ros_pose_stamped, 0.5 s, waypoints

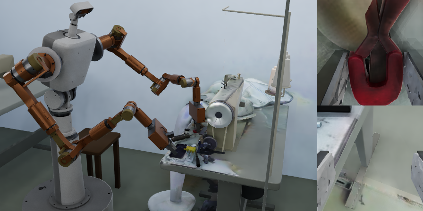R 610 -213 109, 62 23 -75, 35 -94 0, 39. L 604 247 18, 6 -3 -100, 53 -85 5, 26. Camera 1044 -1617 858, -32 88 -34, 94 34 0
right_pose: {position: {x: 0.6102, y: -0.2129, z: 0.1088}, orientation: {x: -0.919, y: -0.168, z: -0.351, w: 0.062}}
right_gripper: {position: 0.0394}
left_pose: {position: {x: 0.6036, y: 0.2474, z: 0.0180}, orientation: {x: 0.960, y: 0.277, z: 0.025, w: 0.021}}
left_gripper: {position: 0.0264}

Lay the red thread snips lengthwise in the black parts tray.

right_pose: {position: {x: 0.5952, y: -0.2337, z: 0.1110}, orientation: {x: -0.919, y: -0.160, z: -0.355, w: 0.062}}
right_gripper: {position: 0.0396}
left_pose: {position: {x: 0.6035, y: 0.2474, z: 0.0179}, orientation: {x: 0.960, y: 0.277, z: 0.025, w: 0.021}}
left_gripper: {position: 0.0127}
